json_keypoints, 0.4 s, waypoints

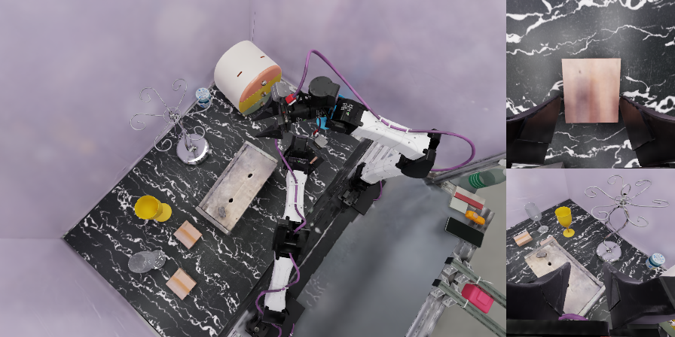R 392 -108 386, 67 73 -15, 74 -68 0, 49. L 242 -248 21, -10 -63 -77, -99 15 0, 88. Camera 207 161 1056, 16 -23 -96, -79 -62 1
{"right": {"points": [311.3, -195.1, 403.0, 366.2, -84.4, 385.6, 416.9, -130.9, 385.5]}, "left": {"points": [254.2, -172.7, 113.6, 189.2, -240.2, 21.3, 295.5, -256.4, 20.9]}}

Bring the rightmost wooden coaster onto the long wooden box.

{"right": {"points": [311.2, -195.1, 403.1, 365.8, -84.1, 385.7, 417.1, -131.2, 385.5]}, "left": {"points": [252.9, -172.0, 114.9, 213.8, -244.1, 22.8, 270.4, -252.3, 22.9]}}
